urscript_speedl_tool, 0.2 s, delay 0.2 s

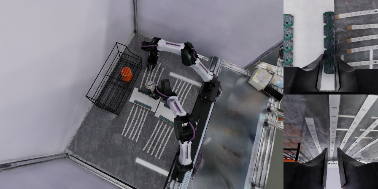R 76 1119 574, -6 97 -24, 96 -2 -29, 19. L 75 1117 362, -70 65 28, 39 1 92, 23. Camera 1142, 1 95 31, 100 -1 0

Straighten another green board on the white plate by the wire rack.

speedl(in_tool([0.003, 0.001, 0.012, 0.00, 0.00, 0.00]), a=5) # right
rq_move(191) # right
speedl(in_tool([0.001, 0.002, 0.005, 0.00, 0.00, 0.00]), a=5) # left
rq_move(255) # left
